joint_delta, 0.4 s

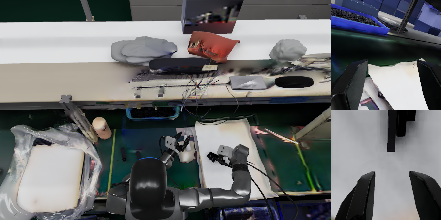R joints -10 -90 12 12 12 20 73, 186 -390 82, -2 -2 -100, 85 -52 0, 32. L joints -44 2 -54 6 -44 -3 33, 316 -155 152, 79 -62 5, -58 -71 39, 49. Camera -96 -29 1101, 51 -3 -86, -4 -100 1

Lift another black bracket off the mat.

R558442434486565492511501 L500500500500500500500501
